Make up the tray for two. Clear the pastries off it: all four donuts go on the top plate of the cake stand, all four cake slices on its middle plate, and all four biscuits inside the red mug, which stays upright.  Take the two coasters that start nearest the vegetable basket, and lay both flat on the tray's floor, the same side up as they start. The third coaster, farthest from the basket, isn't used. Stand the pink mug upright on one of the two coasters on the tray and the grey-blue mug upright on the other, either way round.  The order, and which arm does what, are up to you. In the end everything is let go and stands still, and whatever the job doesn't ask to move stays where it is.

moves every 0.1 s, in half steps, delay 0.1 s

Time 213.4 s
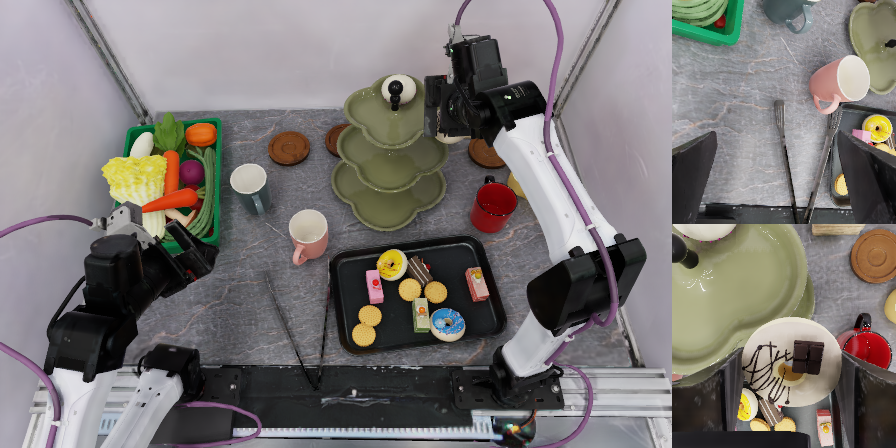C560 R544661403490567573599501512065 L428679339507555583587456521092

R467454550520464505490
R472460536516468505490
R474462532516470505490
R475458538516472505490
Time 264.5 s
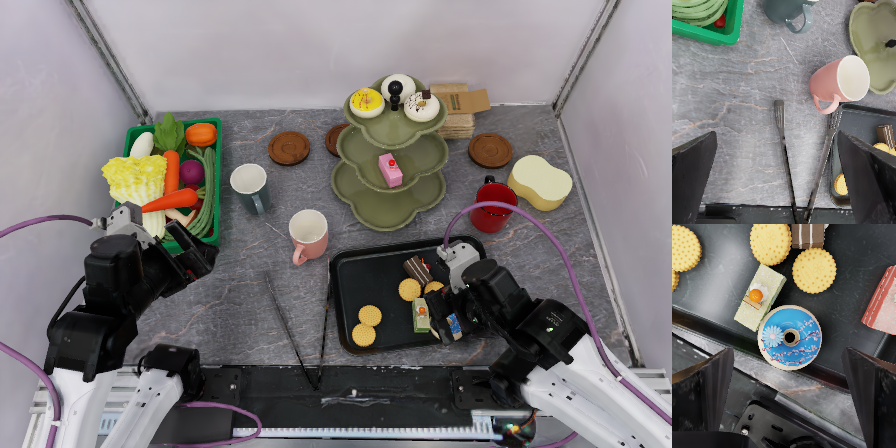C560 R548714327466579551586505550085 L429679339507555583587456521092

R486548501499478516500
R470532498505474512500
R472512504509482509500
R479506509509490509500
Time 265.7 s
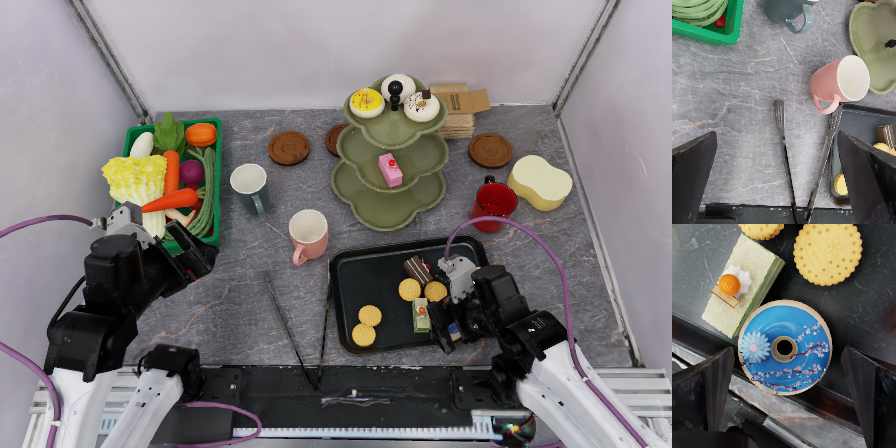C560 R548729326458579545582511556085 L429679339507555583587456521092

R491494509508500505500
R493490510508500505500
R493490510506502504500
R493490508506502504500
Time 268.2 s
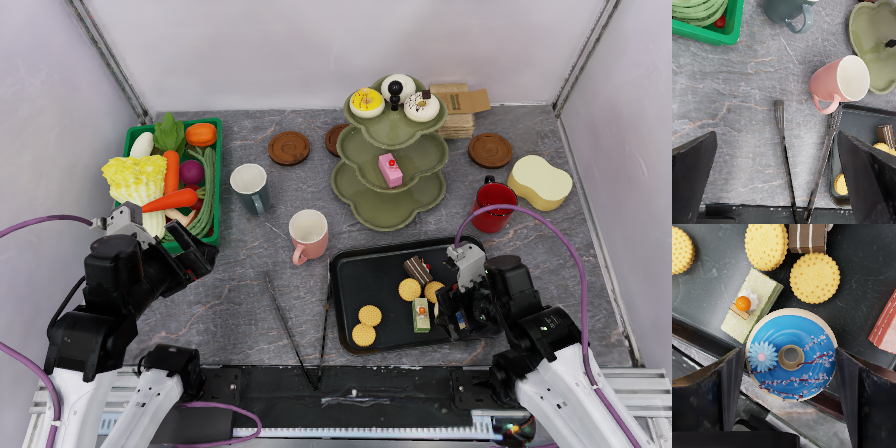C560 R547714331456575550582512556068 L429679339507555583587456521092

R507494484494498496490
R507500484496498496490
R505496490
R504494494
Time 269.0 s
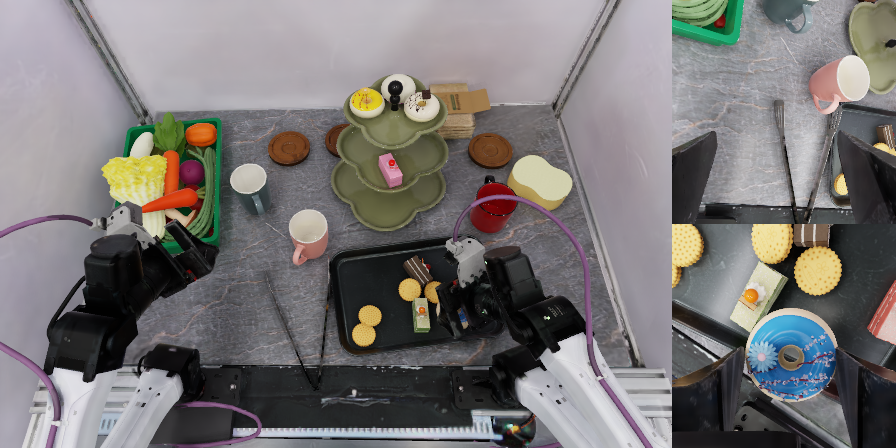C560 R548714328457577546582512556068 L429679339507555583587456521092

R500494504
R500496504
R500498504
hold
hold
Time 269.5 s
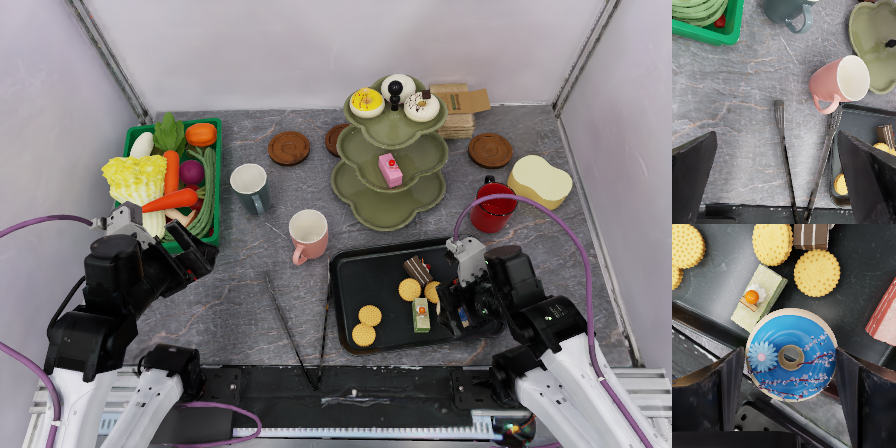C560 R548713329457577547582512556068 L429679339507555583587456521092

hold
R492464536506510500490
R483426567514518501490
R474398590516522503490
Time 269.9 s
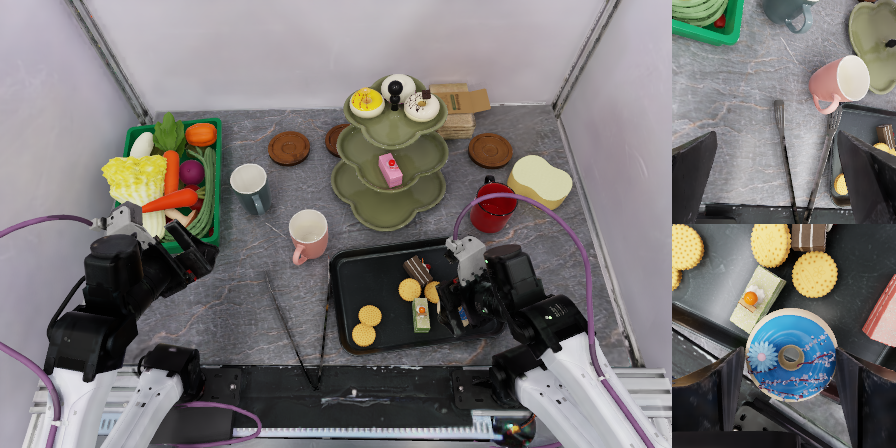C560 R547709331458577549582510556068 L429679339507555583587456521092

R469390600518524505490
R471396598518524505490
R472396594518524505490
R472396594518524505490
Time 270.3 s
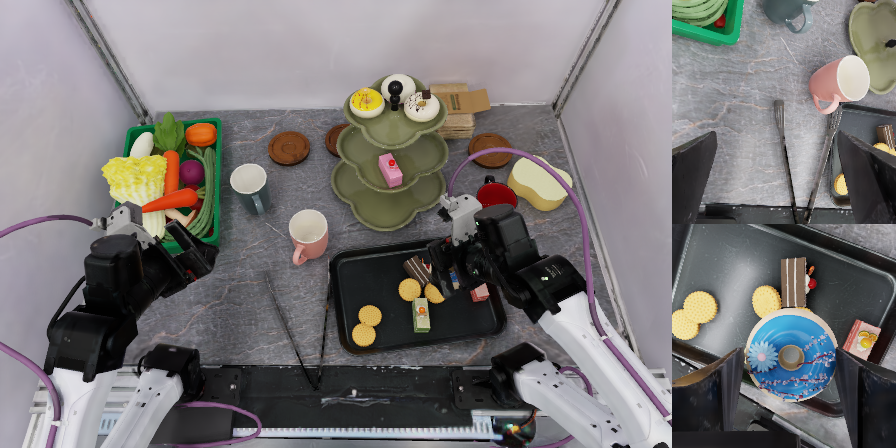C560 R542692345462572558586506550068 L429679339507555583587456521092

R472392594518524505490
R471394598518524505490
R469396598520524505490
R469402602520524507490
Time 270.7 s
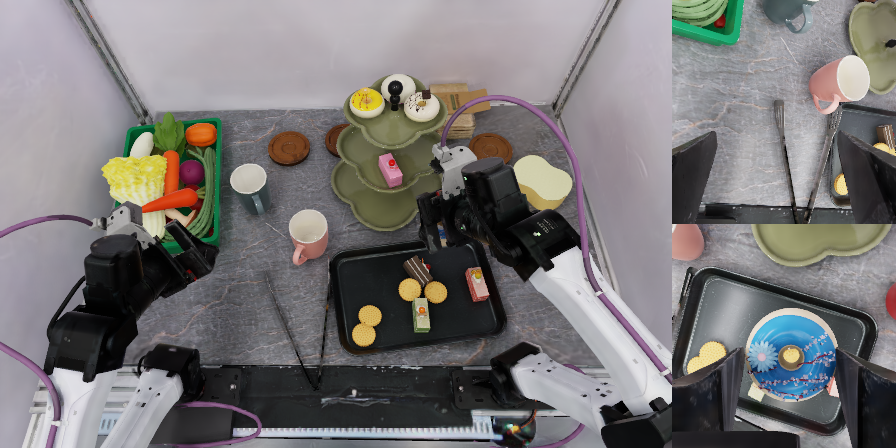C560 R537675360466567566590503543068 L429679339507555583587456521092

R467410604520524507490
R467420598518522507490
R468430592516518507490
R468444584514516507490
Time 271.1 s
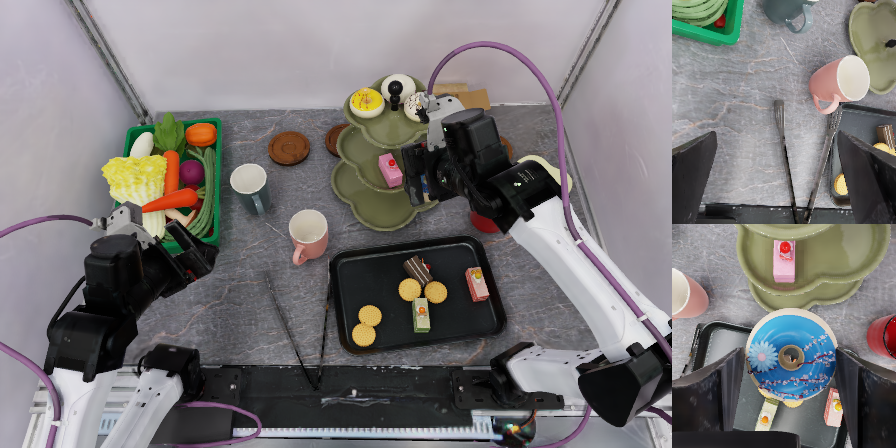C560 R531663374471562573593500537068 L429679339507555583587456521092

R470454584512514507490
R468458584512514507490
R466462582512512507490
R476472563510512507490
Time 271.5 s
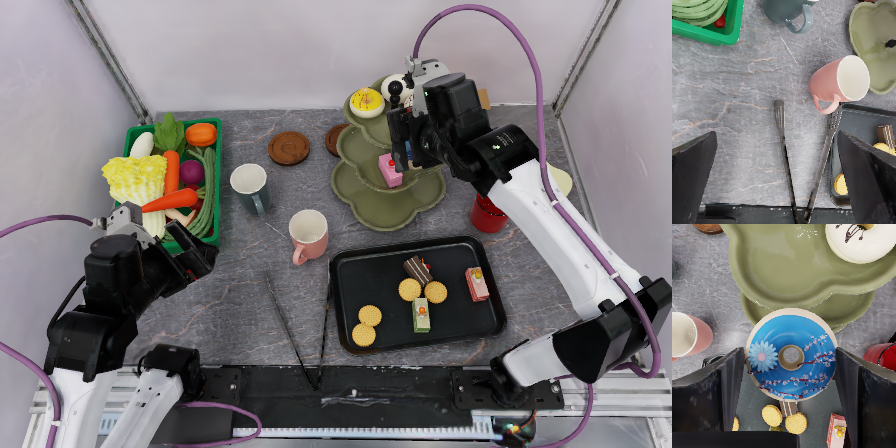C560 R526658387474559577594500533068 L429679339507555583587456521092

R480476553510510507490
R485476545510510507490
R483474545510510507490
R485478543510508507490
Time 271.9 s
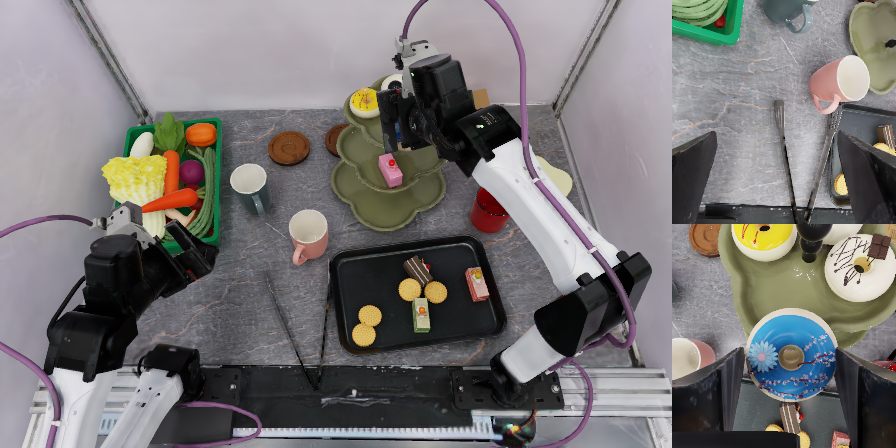C560 R523655393475557579595499531068 L429679339507555583587456521092

R485482537508508507490
R490484531506508506490
R490482529506508506490
R492486526506508504490
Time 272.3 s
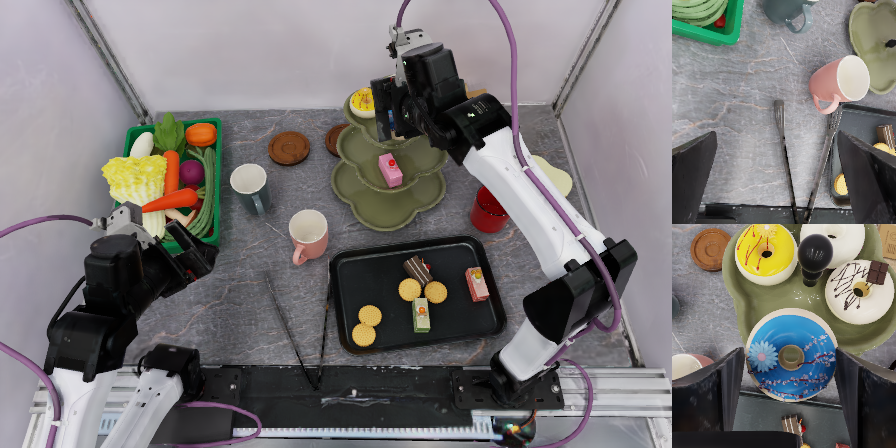C560 R521653398476555580596499529068 L429679339507555583587456521092

R493490522504506504490
R493494522504506504490
R495494518504506504490
R499496512502506504490
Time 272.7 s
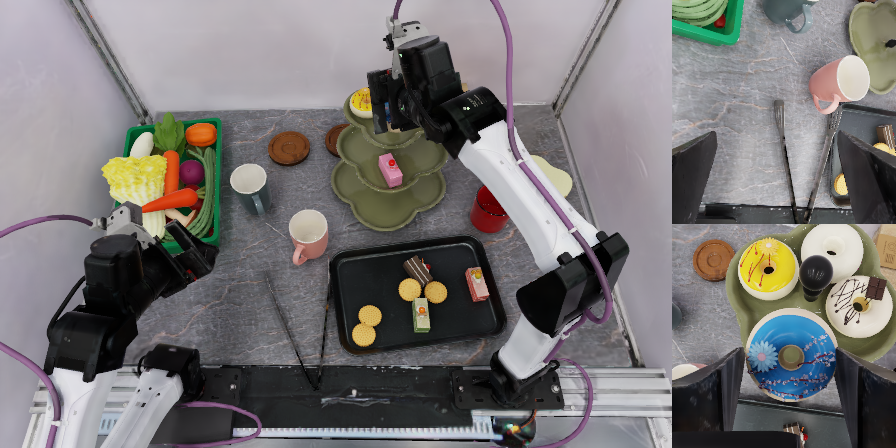C560 R519653400476554581596499529068 L429679339507555583587456521092

R499496508502506504490
R499494508502506504490
R500498506502506504490
R500500506502504504490
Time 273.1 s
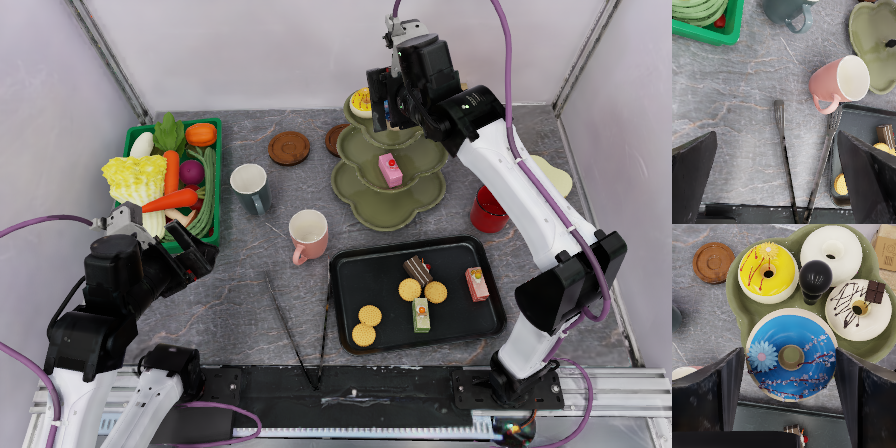C560 R519652401477553581596499528068 L429679339507555583587456521092

R502502504
R500502504
R500502504
R500502504
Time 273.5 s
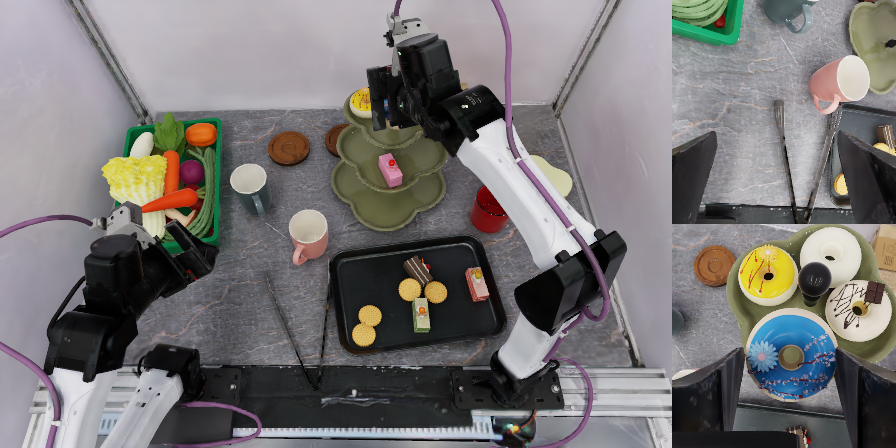C560 R519652401477552582596500527068 L429679339507555583587456521092

R502504502
R502506500
R502508500
R502506498
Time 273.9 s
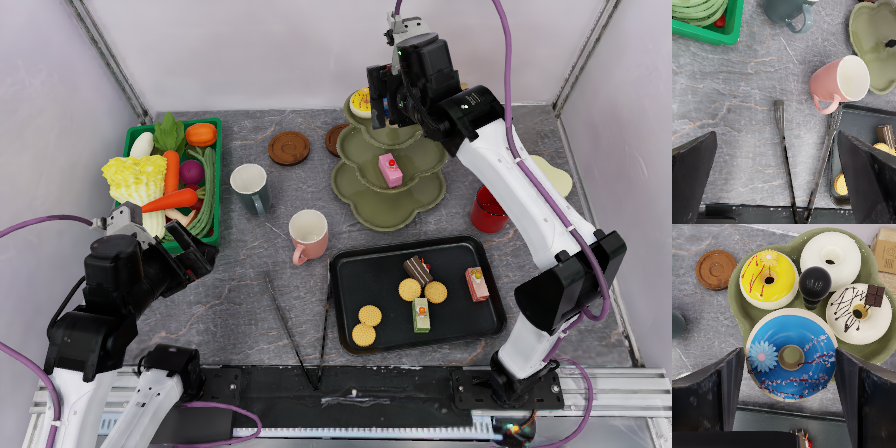C560 R519652401477552582596501527068 L429679339507555583587456521092

hold
hold
hold
R496520506
R489536509
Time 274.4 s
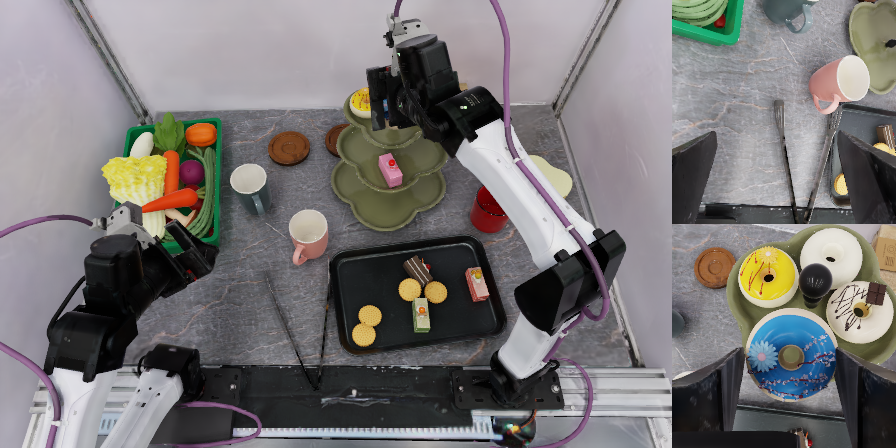C560 R519653401477552582596501527068 L429679339507555583587456521092

R489540511
R491530511
R493518512506500502490
R495518512
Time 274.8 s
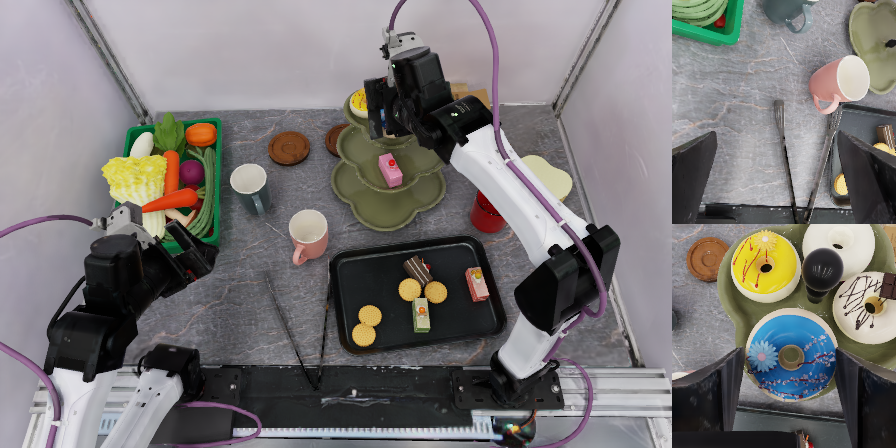C560 R518661403477554581596500527068 L429679339507555583587456521092

R497516508
R499504508
R502500506
R502498504
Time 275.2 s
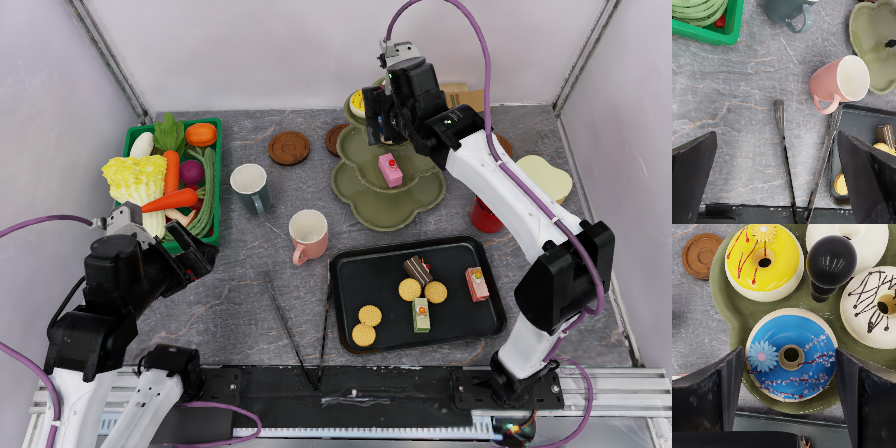C560 R518665404478554581596500527068 L429679339507555583587456521092

R502502502
R502496500
R504498498
R504498496
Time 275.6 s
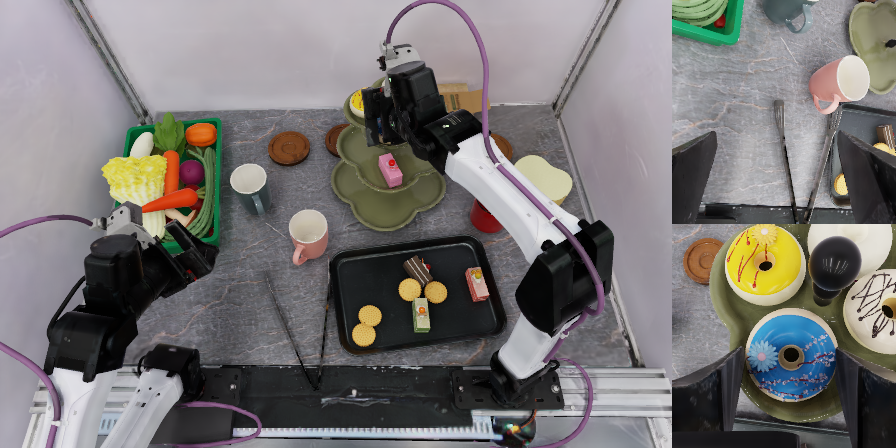C560 R517666404477552582596501527068 L429679339507555583587456521092

R504498494
R504498494
R504498494
R504498494
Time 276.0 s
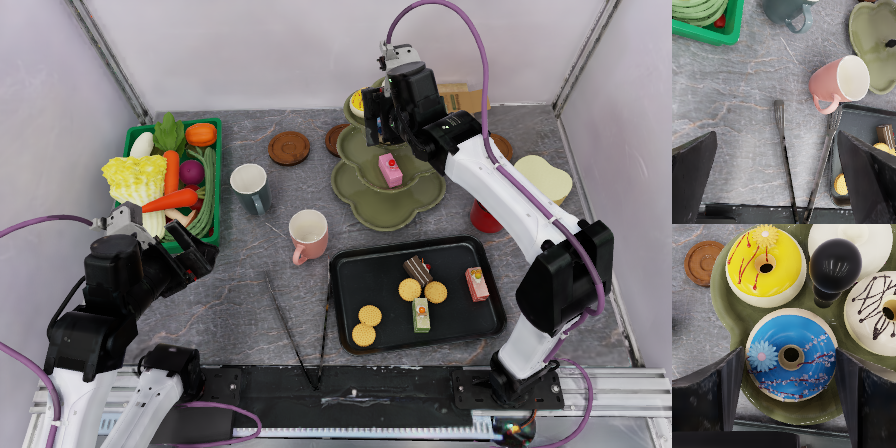C560 R517666405477552582596501527068 L429679339507555583587456521092

R504500494
R504500494498500498523
R502500496498500498523
R500500496498500498520
hold
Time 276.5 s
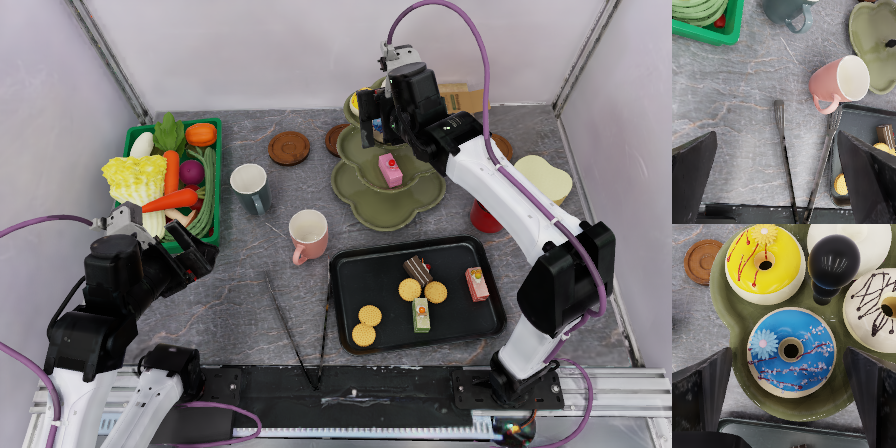C560 R517666404477552582596501527090 L429679339507555583587456521092

hold
R502496502
R502494502
R500496502
R500494500
R500496502
R502496502
R502496502
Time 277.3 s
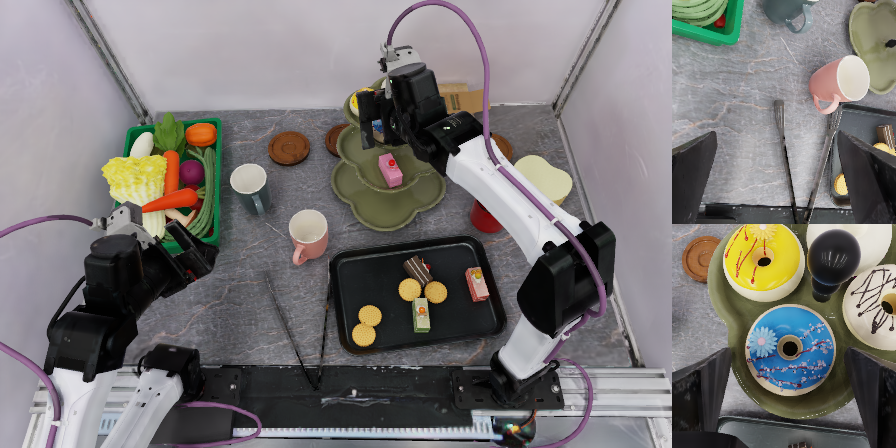C560 R518667404477553582596500526090 L429679339507555583587456521092

R500496502
R498496502
R498496502
R498496502
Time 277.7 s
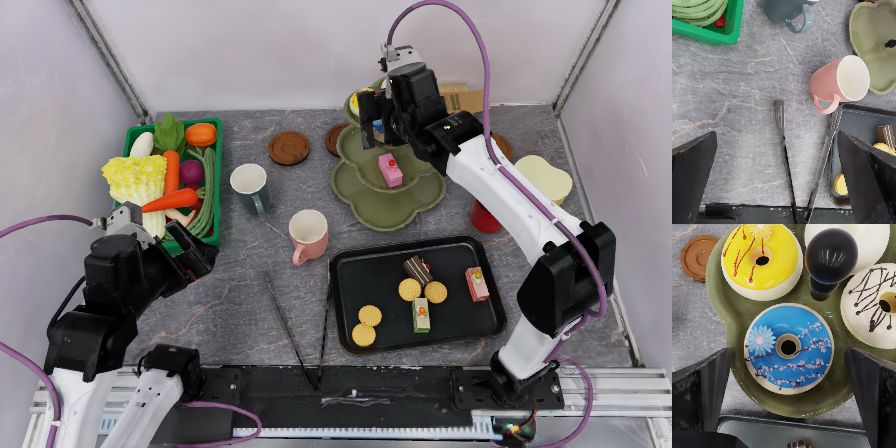C560 R518666404478553582597500526090 L429679339507555583587456521092

R498498504
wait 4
R503478490496502500500
R507458480492504497500
R509442457498508500500
R510450437500512502500
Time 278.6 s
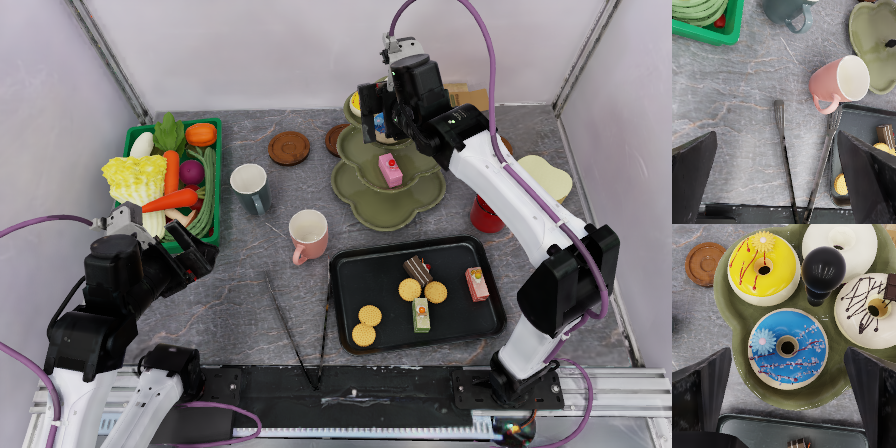C560 R519659403478551583597500526090 L429679339507555583587456521092

R512508413496512502500
R517536403496514504500
R524560407496516504500
R521562423498516504500
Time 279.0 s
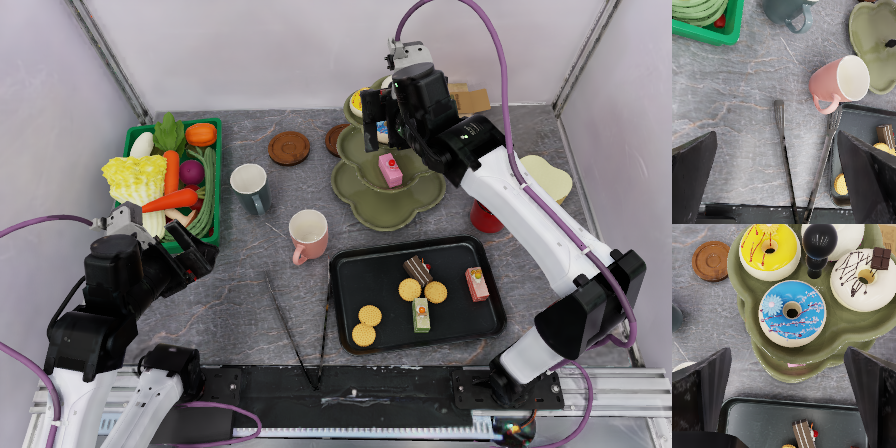C560 R521657389481551584598500522090 L429679339507555583587456521092

R517562431498516504500
R517564431498516504500
R514554445498514504500
R518552443498514504500
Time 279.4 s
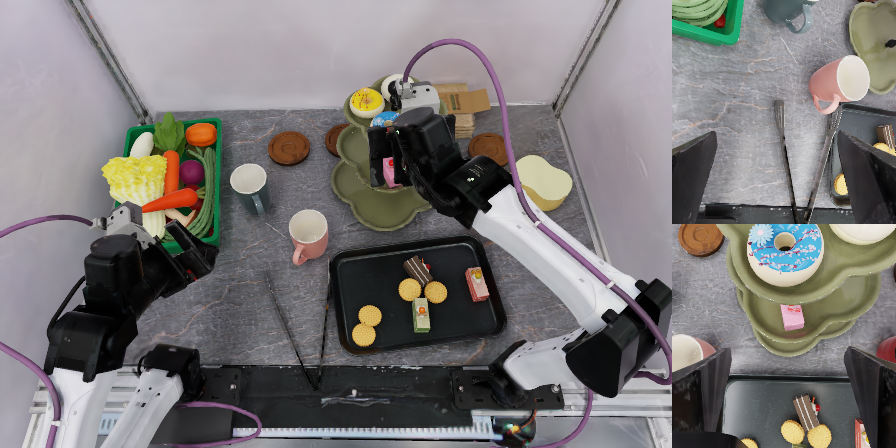C560 R523665378485552584598500518090 L429679339507555583587456521092

R518554441498516504500
R521568431496516502500
R518560441496514502500
R524562441498516502460
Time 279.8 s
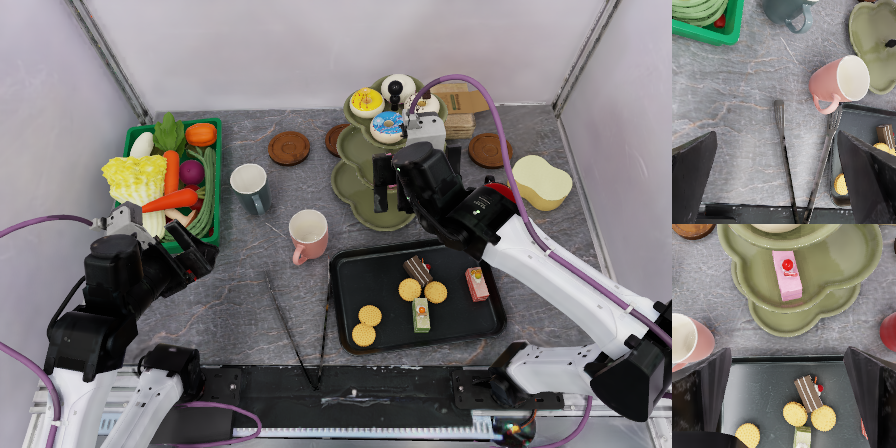C560 R525670369487551585599501515090 L429679339507555583587456521092

R528566438496518500460
R531576426494518498469
R526564438494516498500
R534568436494518496500
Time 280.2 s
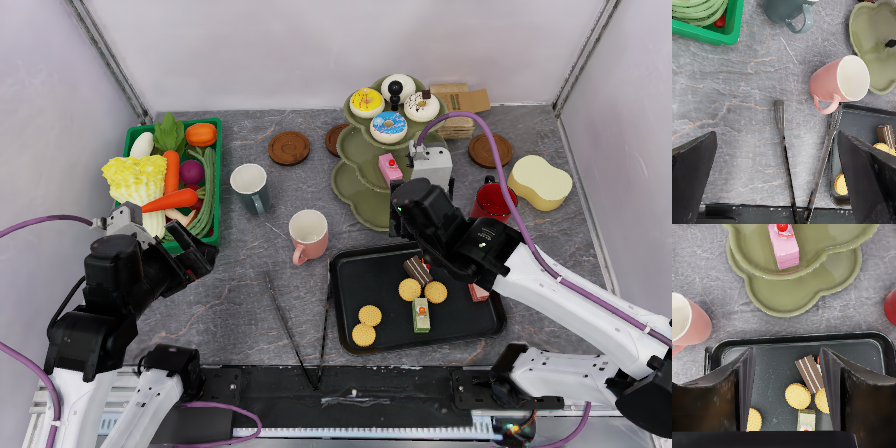C560 R527676358489551586599503511049 L429679339507555583587456521092

R539576432494520494500
R543586423493520491500
R542576435495518492500
R548572437495518490500
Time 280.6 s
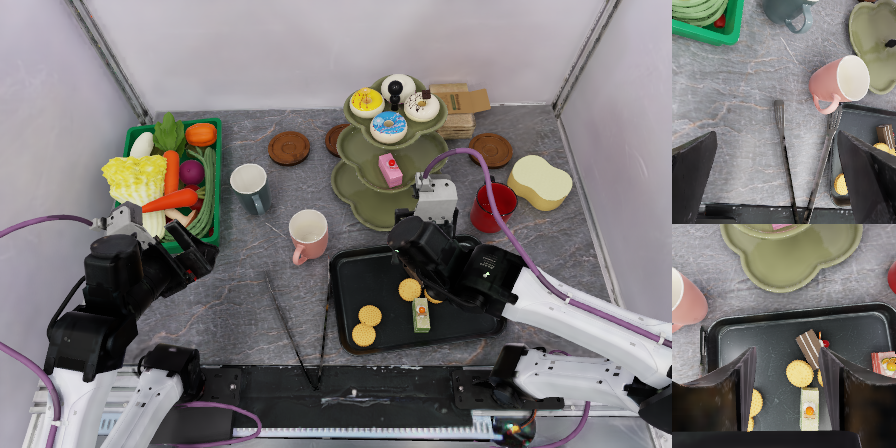C560 R528683348491551585600505507049 L429679339507555583587456521092

R552574435497518486500
R555580424497516482500
R554572438497514482500
R550570439499514484500
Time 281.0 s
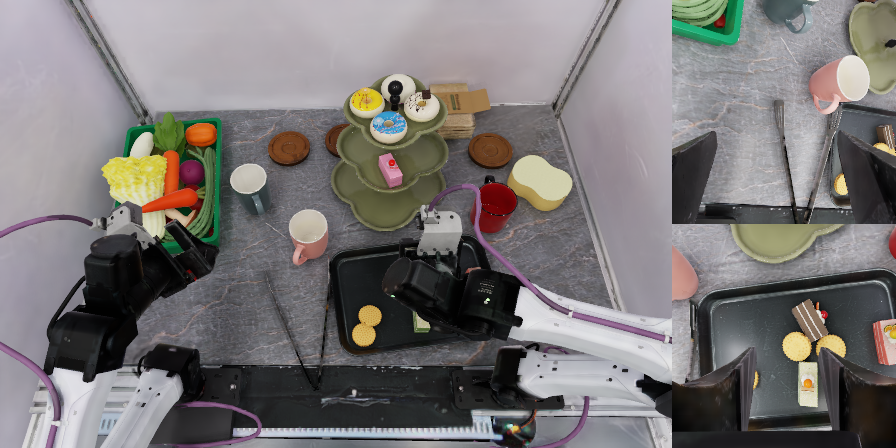C560 R530689339492553585600504506049 L429679339507555583587456521092

R544568439499514488500
R537572428501510488500
R537560450501510488500
R545560463503514486500
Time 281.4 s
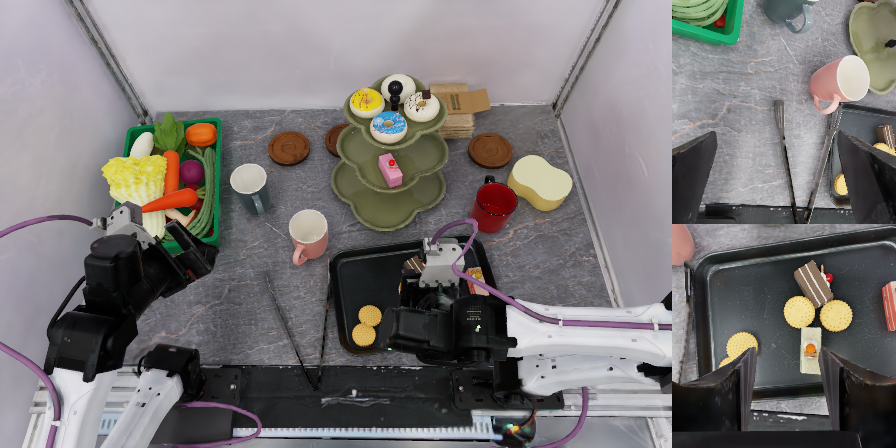C560 R529697326490556582600506508049 L429679339507555583587456521092

R546554475507514488500
R544552475507512488500
R540548477509508487500
R541534491509508487500
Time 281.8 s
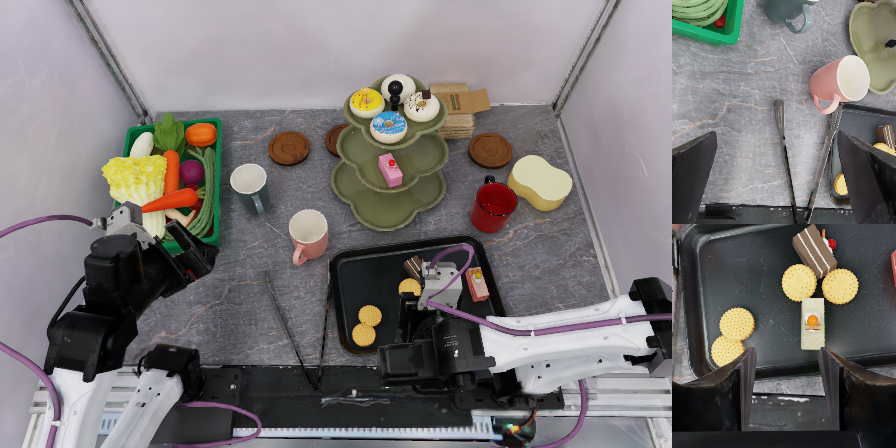C560 R529703321492557582600508504049 L429679339507555583587456521092

R542532503509508487500
R543530513509506485500
R541530515509504485500
R535530514509502485500
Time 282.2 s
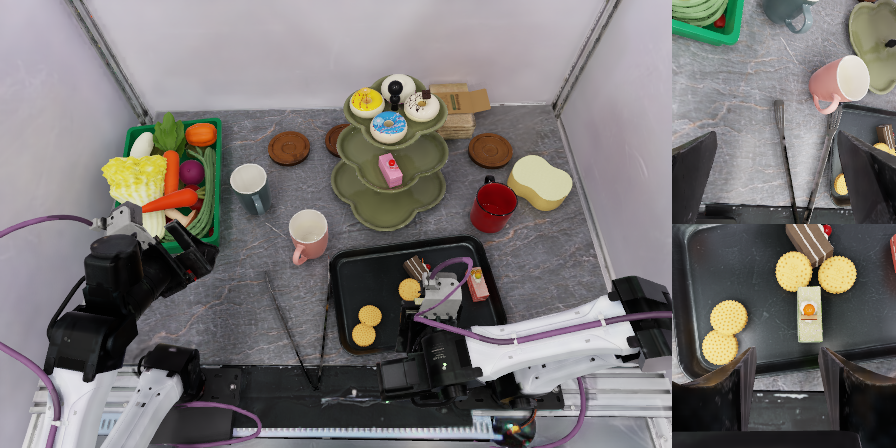C560 R531707320495557582600506502049 L429679339507555583587456521092

R531530514509502487500
R531530514509500487500
R533530514509500485500
R533524514509502485500
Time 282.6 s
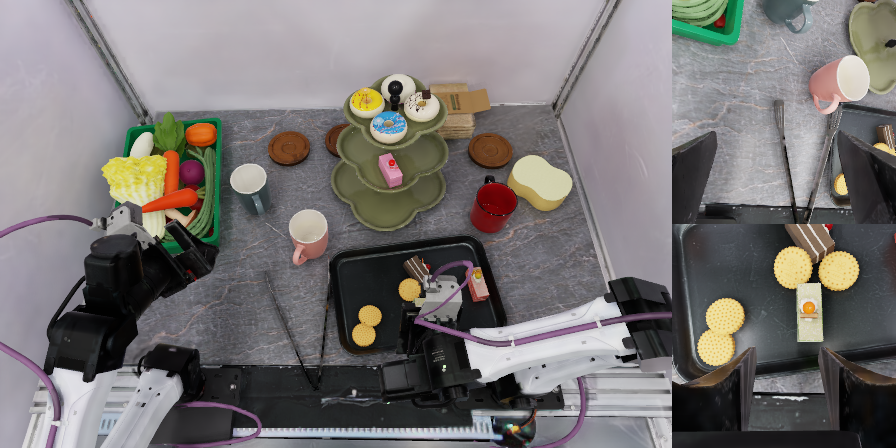C560 R531710320494557582600507502049 L429679339507555583587456521092

R533516514509502483500
R533512514509500483500
R535512514509500481500
R535512514509500481500
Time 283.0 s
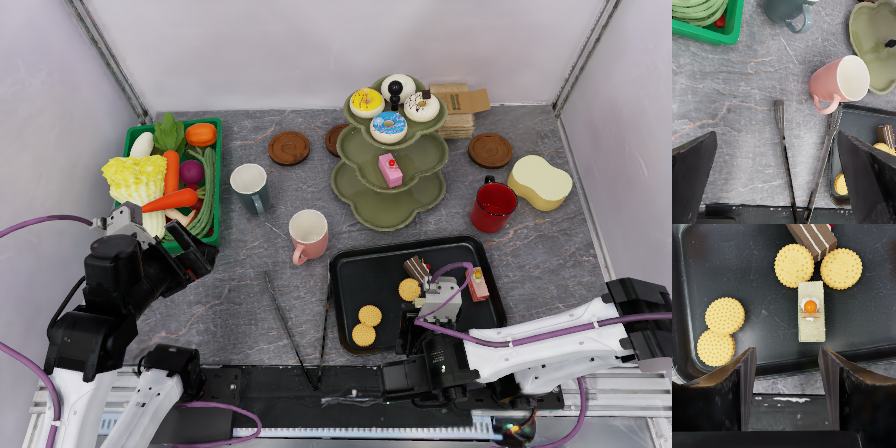C560 R530710320494557582600508502049 L429679339507555583587456521092

R537512515509500481500
R533510512509500483500
R523504510507500486500
R516498507505500490500
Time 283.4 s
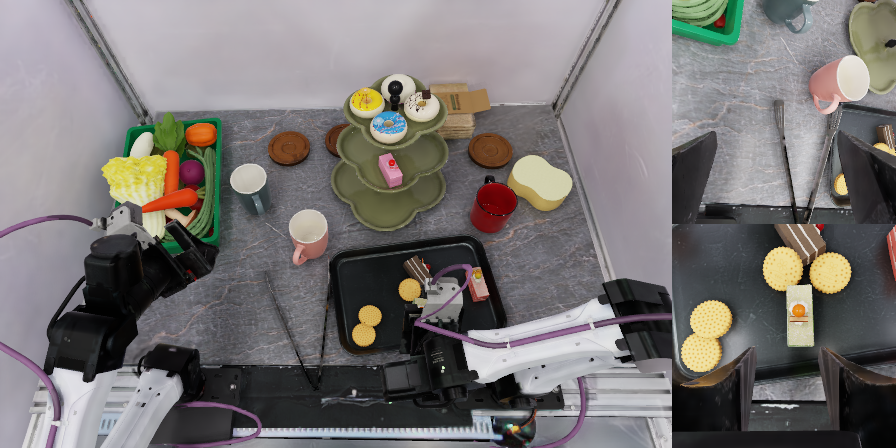C560 R534712321497555583600502502049 L429679339507555583587456521092

R510498503
R506498502
hold
hold
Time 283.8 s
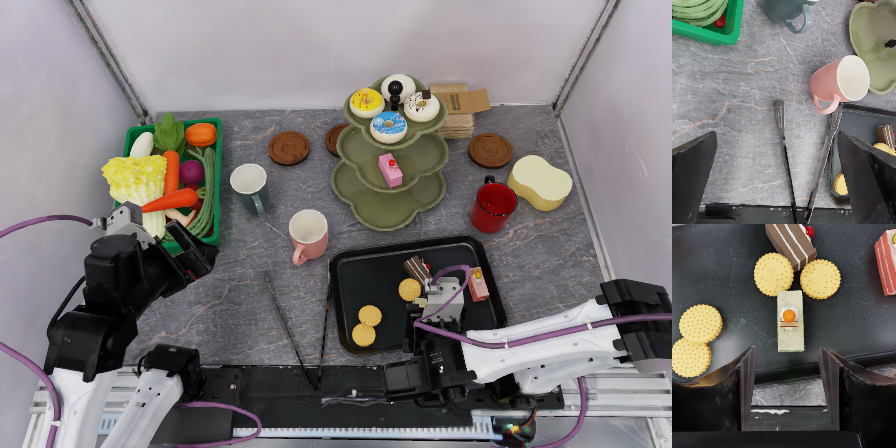C560 R535712322499554584600500502049 L429679339507555583587456521092

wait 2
R492522505500498504500
R485544515500496506500
R487560521500496506500
R481558519499496510500
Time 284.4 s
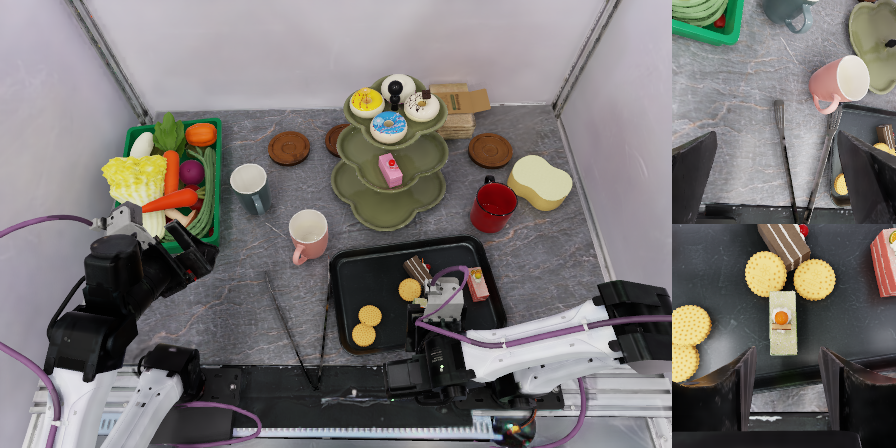C560 R537717324501554584600496501049 L429679339507555583587456521092

R475544514499496512500
R471534512499496512500
R471528512499496512500
R475524510499498510500
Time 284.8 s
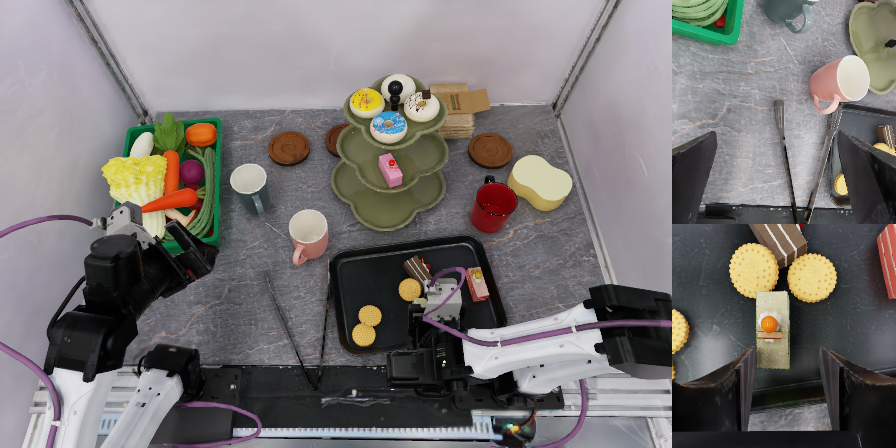C560 R538723326500554584600496502049 L429679339507555583587456521092

R482528507497498508500
R488530501494498504500
R494532500494498502500
R498534498492496497500
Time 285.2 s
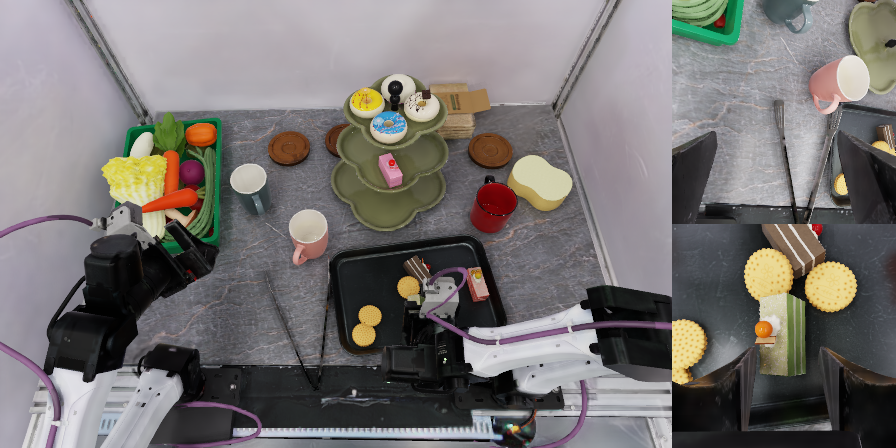C560 R534724328497551586600503502049 L429679339507555583587456521092

R500532496492496497500
R486520495494496504500
R476510492493498510500
R476508492493498512500
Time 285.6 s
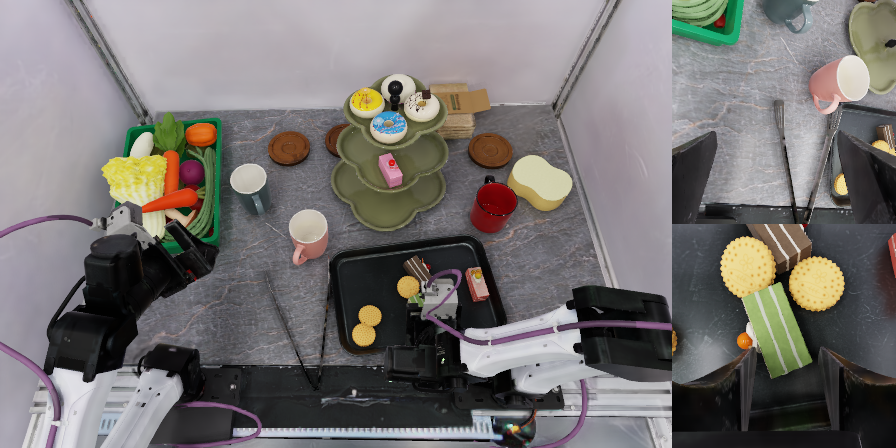C560 R538728329500552586600495502049 L429679339507555583587456521092

R480508493493498510500
R478506493493498512500
R480506493493498510500
R484506493493498510500
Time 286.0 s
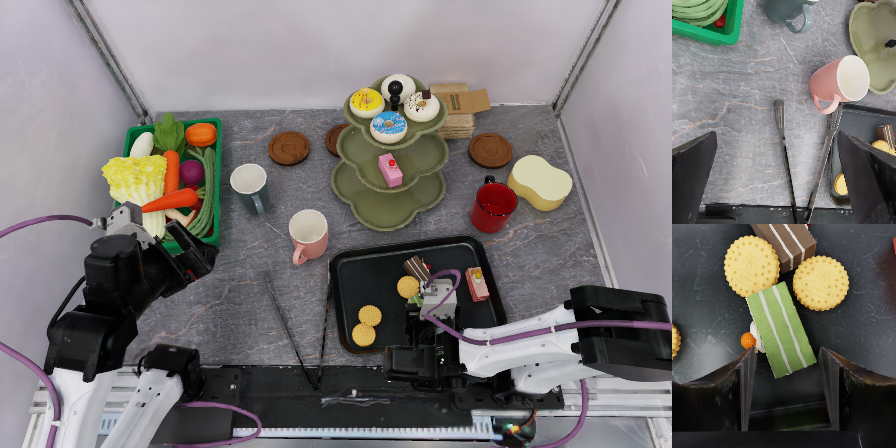C560 R537728329499552585600497503049 L429679339507555583587456521092

R488504493494500506500
R492504495
R496502498
hold
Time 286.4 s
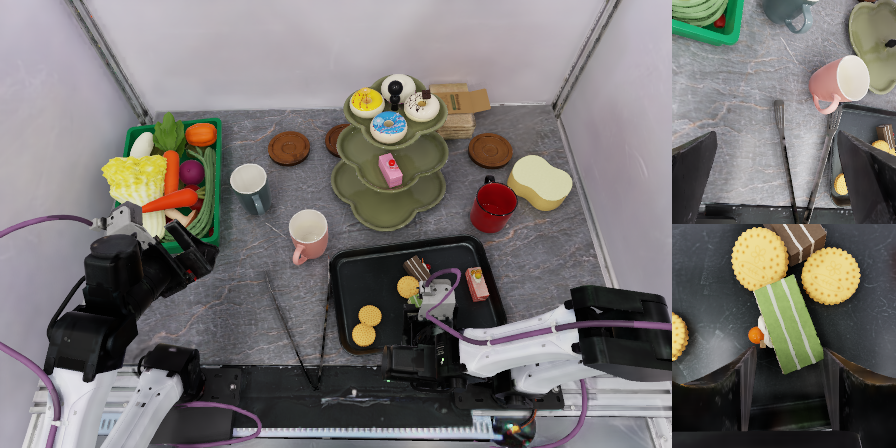C560 R535729328498555584600499503049 L429679339507555583587456521092

hold
hold
hold
R498496502
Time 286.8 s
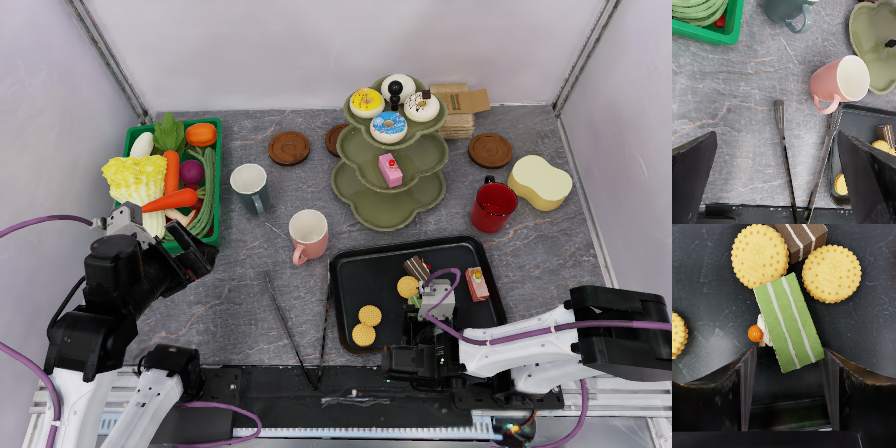C560 R536730328498555584600499503049 L429679339507555583587456521092

R498496502
R498496502
R498496502
R496496500
R496496500502500502461
R498496500502500502461
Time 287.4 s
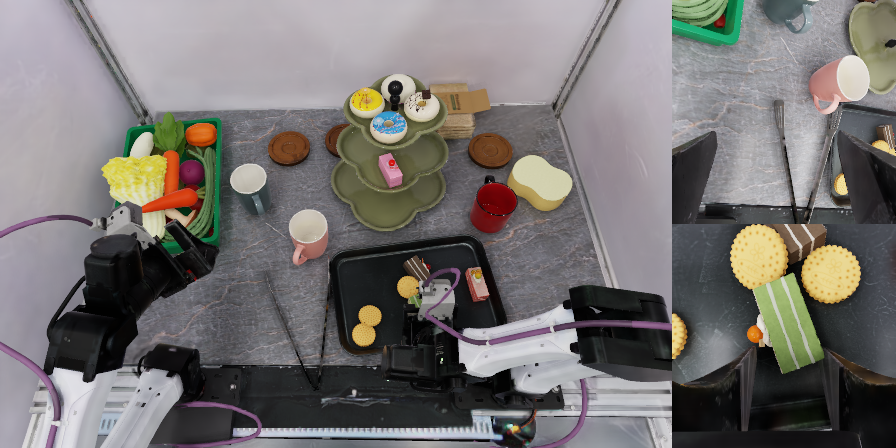C560 R535729328498555584600499503038 L429679339507555583587456521092

R500498500502500500472
R502498500502500500479
R502498500502500500480
R502498502502500498480
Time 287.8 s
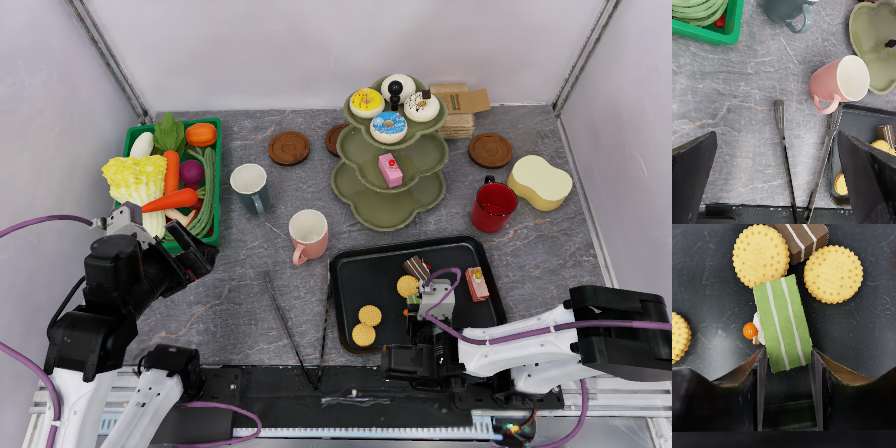C560 R535729328498555584600500502031 L429679339507555583587456521092

R500486502502500506490
R494472502503500514490
R504456502501500510490
R514446501502500498490
